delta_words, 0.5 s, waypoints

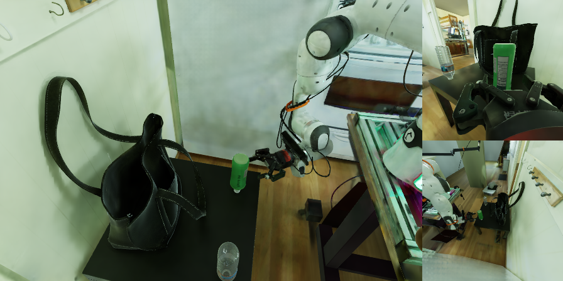R 163 739 600, -95 6 -32, -32 1 95, 89. Camera 869, 0 70 72, 100 0 0

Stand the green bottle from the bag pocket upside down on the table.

R left 1 up 1 away 2 tipaway 0 close 1
